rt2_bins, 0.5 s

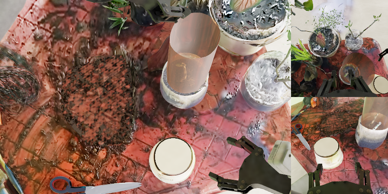R 252 -158 99, 54 73 -42, 79 -61 -5, 72. L 478 -99 318, 3 -70 -71, -100 -8 3, 27. Camera 158 -16 856, 30 -1 -95, -14 -99 -3

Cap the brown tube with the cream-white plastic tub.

0 113 143 118 120 122 146 0 144 171 113 97 146 137 0
